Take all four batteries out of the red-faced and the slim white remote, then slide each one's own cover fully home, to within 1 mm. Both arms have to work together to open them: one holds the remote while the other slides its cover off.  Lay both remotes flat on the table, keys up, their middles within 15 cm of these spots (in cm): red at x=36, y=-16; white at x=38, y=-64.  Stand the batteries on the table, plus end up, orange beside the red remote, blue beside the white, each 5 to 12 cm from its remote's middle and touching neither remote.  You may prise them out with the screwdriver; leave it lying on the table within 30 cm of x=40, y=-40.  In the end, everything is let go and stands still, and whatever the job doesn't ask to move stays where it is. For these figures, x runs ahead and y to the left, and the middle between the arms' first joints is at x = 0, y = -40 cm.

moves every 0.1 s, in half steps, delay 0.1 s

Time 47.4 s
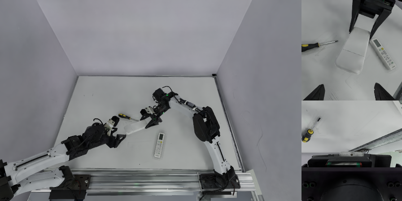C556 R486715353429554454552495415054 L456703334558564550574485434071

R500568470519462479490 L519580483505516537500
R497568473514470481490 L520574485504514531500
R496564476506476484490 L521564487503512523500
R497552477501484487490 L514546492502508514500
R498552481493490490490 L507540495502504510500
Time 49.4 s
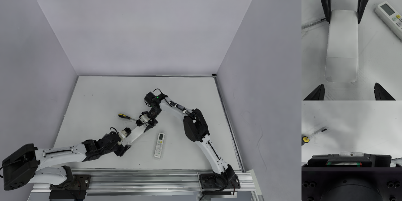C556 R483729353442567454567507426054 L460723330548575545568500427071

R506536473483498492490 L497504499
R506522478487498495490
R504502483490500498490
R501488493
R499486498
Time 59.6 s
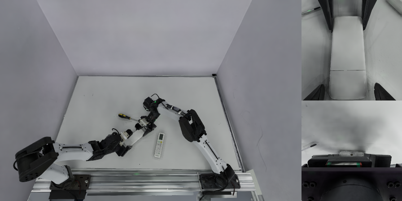C556 R481738350443565450568503426054 L460734333548576544567501425071

R502506499 L496508502
R502506499
R502506499
R502506499 L500498500500500500477
R502506499 L500500500500500500477
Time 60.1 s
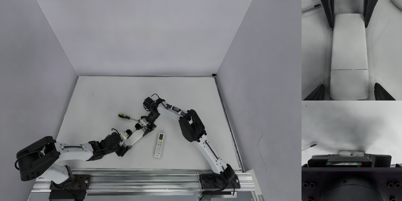C556 R481738350443565450568503426054 L460735334548576544567501425063

R502506499 L499500498500500500485
R502506499 L499500498500500500495
R502506499 L500500500501500502495
R502506499 L497500499501500502495
R502506499 L499500498500500500505
R502506499
R502506499
R502506499
R502506499
R502506499
R502506499
R502506499
R502506499 L497500499
R502506499 L497502499499500503500
R502506499 L493504494
R502506499 L490506491
R502506499 L484506487
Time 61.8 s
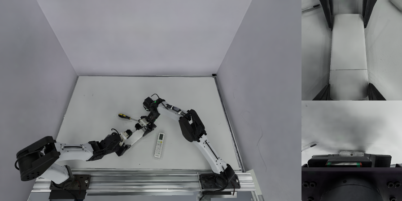C556 R481738350443565450567503426054 L460735333549576544566500425053

R502506499 L478508485498500505500
R504508500 L474504481
R506508504 L471502478497500503500
R509508507 L470492476
R509506507 L474482479499498503500
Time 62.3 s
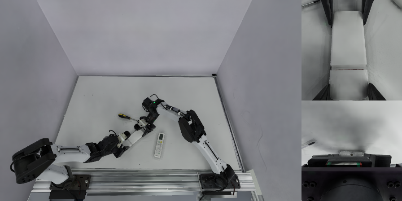C556 R480738349443565450568503426054 L456735330550576543566500424053

R509506507 L480472484
R509506505 L484468487
R509506505 L485476491
R509506505 L486482493
R509506505 L490490498
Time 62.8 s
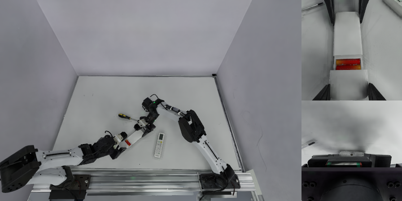C556 R480738349443565450568503426054 L453730328550575543565500424053

R509506505 L496492500
R509506505 L502492504
R509506505 L504490505
R509506505 L505488507
R509506507 L505488507
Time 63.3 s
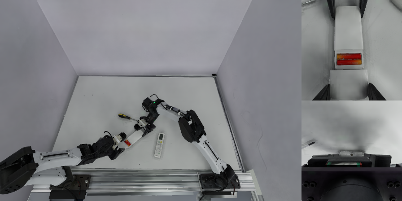C556 R480738349443565450568503426054 L452730327548577542565500424053

R509506505 L508488508
R509506505 L508486508
R509506505 L509486507
R509506507 L507488506
R509506505 L506494504
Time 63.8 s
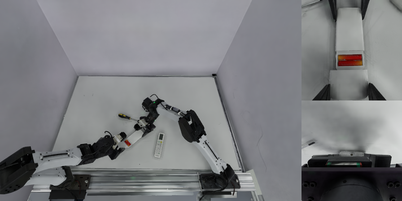C556 R480738349443565450568503426054 L453729327548576543566501425053

R509506505
R509506505
R509506505 L498500505
R509506507 L494500511500502500500
R509506505 L484498533500500500500
R509506505 L474496552500496500500
R509506505 L467494571502492499500
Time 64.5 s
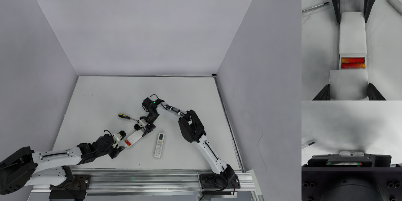C556 R480738349443565450568503426054 L450728332547576546569501428053

R509506505 L466494573502492499500
R509506505 L474500557500496500500
R509506505 L480504554503496497500
R509506505 L485506552505496496500
R509506505 L489518541
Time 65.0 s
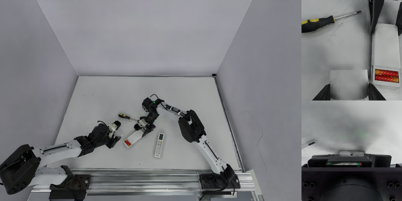C556 R480738349443565450568503426054 L443727344541575551577501436053

R509506505 L495524530503500497500
R509506505 L504526516
R509506505 L504532505501506497500
R509506505 L501536497
R509506505 L494540492498506501500
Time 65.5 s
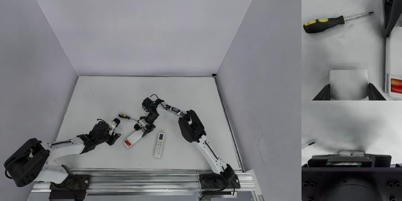C556 R480738349443565450568503426054 L443731348540574553579501439053

R509506505 L493542488496506502500
R509506505 L490540487496506502500
R509506505 L493534488496506502500
R509506505 L493530488496506502500
R509506505 L492526486496506502518
